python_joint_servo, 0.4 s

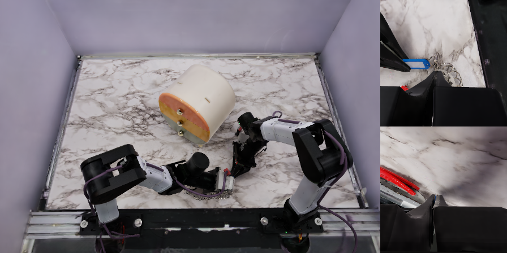R joints 23 100 49 -41 -29 29, 171 -121 15, -23 44 -87, -15 -90 -41, 3. L joints -66 101 33 39 27 21, 113 -92 35, -8 -90 -43, -98 14 -11, 3. Camera -164 38 965, 49 0 -87, -1 -100 0
right.servo_j([0.404, 1.752, 0.859, -0.712, -0.507, 0.503])
right.gripper.move(0.003)
left.servo_j([-1.146, 1.769, 0.584, 0.687, 0.463, 0.359])
left.gripper.move(0.003)

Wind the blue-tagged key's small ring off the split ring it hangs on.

right.servo_j([0.401, 1.752, 0.854, -0.705, -0.505, 0.500])
right.gripper.move(0.000)
left.servo_j([-1.145, 1.809, 0.576, 0.734, 0.472, 0.363])
left.gripper.move(0.000)
